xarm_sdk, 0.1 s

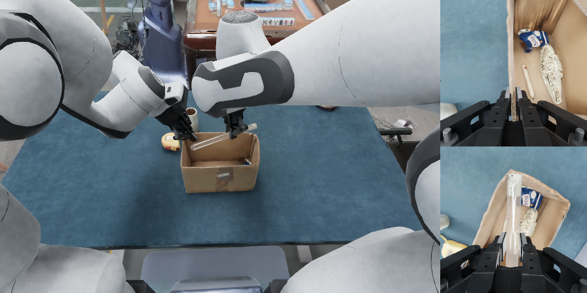R 413 -64 229, 3 0 -100, -91 -42 -3, 18. L 467 56 144, -1 -54 -84, -100 2 0, 6. Camera -85 -18 779, 62 -2 -78, -1 -100 2
right.set_servo_cartesian([412.6, -63.6, 229.2, -178.3, -0.9, -65.0])
right.set_gripper_position(177)
left.set_servo_cartesian([466.5, 55.5, 144.3, 179.7, -32.6, -90.7])
left.set_gripper_position(57)

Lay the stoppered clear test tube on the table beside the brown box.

right.set_servo_cartesian([421.7, -88.2, 229.3, -178.3, -0.9, -67.6])
right.set_gripper_position(4)
left.set_servo_cartesian([466.2, 57.3, 146.7, 179.7, -32.6, -91.1])
left.set_gripper_position(456)
